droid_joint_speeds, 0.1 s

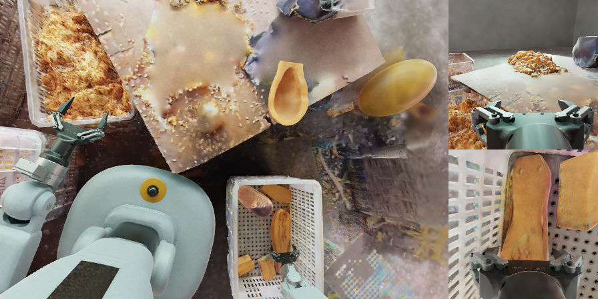R joints -45 19 -91 64 -103 -21 -8, 49 -641 62, 25 -16 -96, -35 90 -24, 94. L joints 104 -78 -33 -128 -11 13 4, 423 212 446, 96 -13 -25, -13 -99 1, 102. Camera 344 -112 1162, 7 -12 -99, 26 -96 14

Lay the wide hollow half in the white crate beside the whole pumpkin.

[0.34, -0.75, 0.02, 0.80, -0.45, 0.26, -0.03, 0.07, 0.00, 0.00, 0.00, 0.00, 0.00, 0.00, 0.00, 0.00]
